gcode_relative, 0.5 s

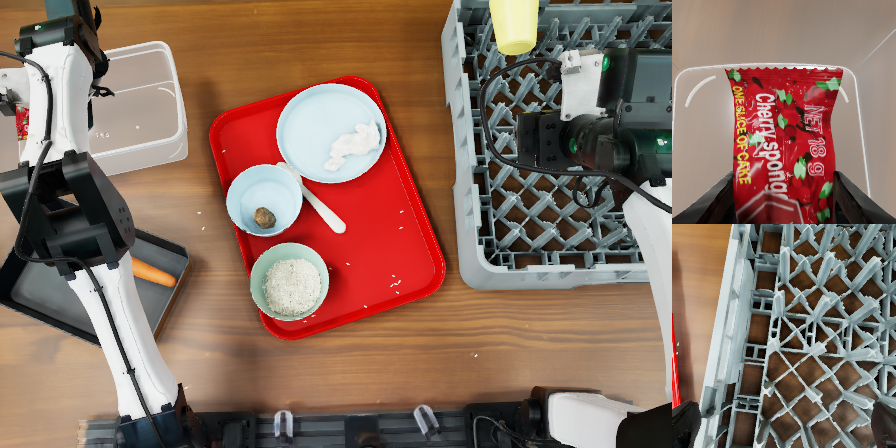R 373 -261 217, 55 5 -83, 10 -100 0, 83. L 494 470 80, -1 61 -80, 99 13 10, 46. Camera 40 23 891, 30 0 -95, -3 -100 -1

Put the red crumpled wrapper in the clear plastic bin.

T1 G91 G1 X0.0 Y0.0 Z0.0 A0.0 B0.0 C0.0 S83.6
T2 G91 G1 X-0.6 Y-0.8 Z-30.2 A-0.9 B2.2 C-0.1 S41.9
